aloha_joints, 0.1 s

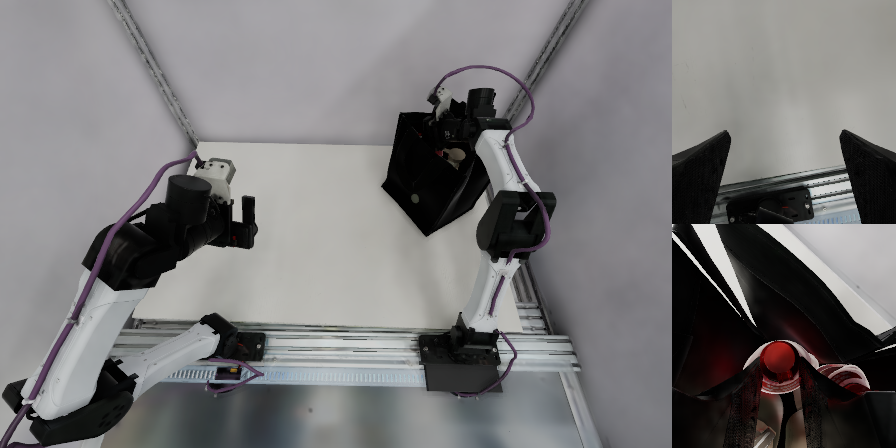R joints -2 122 116 -36 -41 -29, 552 -229 228, 59 63 -50, 72 -69 -2, 29. L joints -31 53 80 -68 -17 -13, 199 235 323, 76 -13 -63, -18 -98 -1, 86. Camera -119 11 855, 51 1 -86, 2 -100 0
[-0.544, 0.924, 1.391, -1.193, -0.293, -0.225, 1.00, -0.037, 2.131, 2.026, -0.624, -0.713, -0.500, 0.34]

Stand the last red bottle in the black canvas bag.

[-0.544, 0.924, 1.391, -1.193, -0.293, -0.225, 1.00, -0.032, 2.147, 1.992, -0.608, -0.718, -0.535, 0.00]
